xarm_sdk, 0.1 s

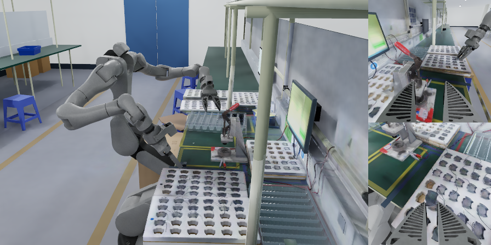R 366 -409 109, 49 28 -83, 50 -87 0, 25. L 514 35 248, 21 -87 -44, -97 -23 -1, 69. Camera 539 -1765 818, -10 93 -34, 99 11 0
right.set_servo_cartesian([366.3, -408.5, 108.7, 179.7, -34.0, 30.2])
right.set_gripper_position(178)
left.set_servo_cartesian([514.5, 34.7, 247.8, -178.3, -64.1, -78.4])
left.set_gripper_position(491)

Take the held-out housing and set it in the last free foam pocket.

right.set_servo_cartesian([351.2, -445.0, 104.9, 179.3, -33.7, 23.4])
right.set_gripper_position(149)
left.set_servo_cartesian([532.3, 23.1, 256.1, -177.6, -67.6, -77.6])
left.set_gripper_position(493)
